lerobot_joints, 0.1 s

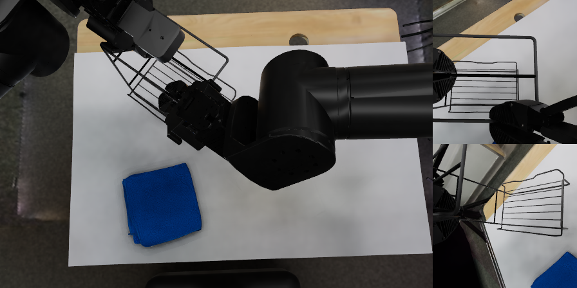R joints 71 -153 -77 -116 56 -34 47, 429 73 303, 50 40 -77, -76 62 -17, 5. L joints -86 41 -78 -92 1 11 -84, 519 99 302, 5 -26 -96, -77 61 -20, 3. Camera 204 6 990, 20 -1 -98, -4 -100 0
{"right_j1.pos": 70.7, "right_j2.pos": -153.2, "right_j3.pos": -77.4, "right_j4.pos": -115.8, "right_j5.pos": 55.5, "right_j6.pos": -33.7, "right_j7.pos": 46.5, "right_grip.pos": 5, "left_j1.pos": -86.4, "left_j2.pos": 40.5, "left_j3.pos": -77.6, "left_j4.pos": -92.4, "left_j5.pos": 1.5, "left_j6.pos": 11.2, "left_j7.pos": -83.7, "left_grip.pos": 4}

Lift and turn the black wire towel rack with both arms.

{"right_j1.pos": 71.8, "right_j2.pos": -153.5, "right_j3.pos": -77.6, "right_j4.pos": -118.5, "right_j5.pos": 50.2, "right_j6.pos": -27.8, "right_j7.pos": 56.9, "right_grip.pos": 0, "left_j1.pos": -86.7, "left_j2.pos": 36.7, "left_j3.pos": -77.8, "left_j4.pos": -86.6, "left_j5.pos": 1.9, "left_j6.pos": 0.8, "left_j7.pos": -85.0, "left_grip.pos": 0}
